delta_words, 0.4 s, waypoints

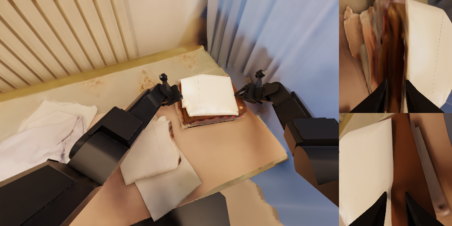R 326 582 441, -48 74 47, 84 54 0, 27. L 42 596 439, 58 72 39, 78 -63 1, 27. Base. Camera 710, -1 86 51, 100 1 0

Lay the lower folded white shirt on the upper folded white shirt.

R left 10 down 4 near 1 ccw 1 open 1 L right 10 up 4 away 1 tipright 1 open 1 B500500500
